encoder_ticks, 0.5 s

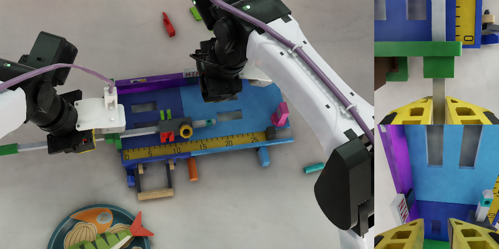R joints 28 124 117 -71 -5 109, 406 -75 125, 13 17 -98, -98 -14 -15, 21. L joints -19 102 74 -52 17 62, 325 139 77, 5 -33 -94, -99 -13 0, 10. Camera 3 2 859, 40 -5 -91, -3 -100 4
2369,3461,3376,1237,1990,3293,21,1828,3214,2889,1461,2243,2748,10

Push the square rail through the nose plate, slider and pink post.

2347,3407,3256,1244,1885,3281,21,1828,3214,2889,1461,2243,2748,8
